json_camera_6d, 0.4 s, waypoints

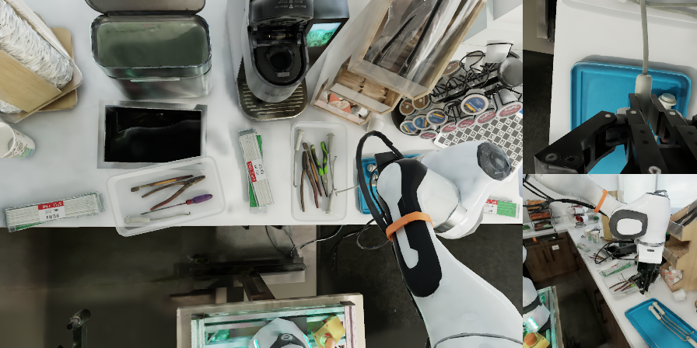R 324 24 851, -17 14 97, -12 -99 12, 15. Camera 891, 16 -6 -98
{"arm": {"position": [0.324, 0.024, 0.851], "rotation": [-0.978, 0.093, -0.188, -0.117, -0.986, 0.120], "gripper": 0.015}}

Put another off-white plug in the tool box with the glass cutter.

{"arm": {"position": [0.155, 0.040, 0.820], "rotation": [-0.978, 0.120, -0.169, -0.150, -0.973, 0.176], "gripper": 0.000}}
